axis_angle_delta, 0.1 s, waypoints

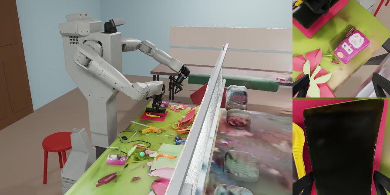R 347 282 31, -17 -3 -99, -9 100 -1, 84. L 431 497 138, -41 -46 -79, -75 66 0, 89. Camera 972 -1648 881, -33 88 -34, 94 35 0

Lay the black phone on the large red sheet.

right position: 0.5 0.4 -0.8; rotation: 0.92 -0.25 0.29 0.8; gripper: 6.5
left position: -0.1 0.0 -0.1; rotation: 0.15 0.43 -0.89 0.3; gripper: 9.0
